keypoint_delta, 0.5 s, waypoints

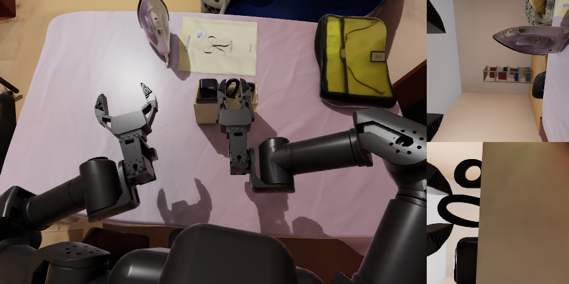R 57 633 364, -2 8 100, -100 6 -2, 37. L -231 578 327, -31 4 95, -95 1 -31, 94. Camera 852, 0 96 29, 100 0 0

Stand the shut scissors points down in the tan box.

R501511500515500501484502500 L500500500500500500500500500
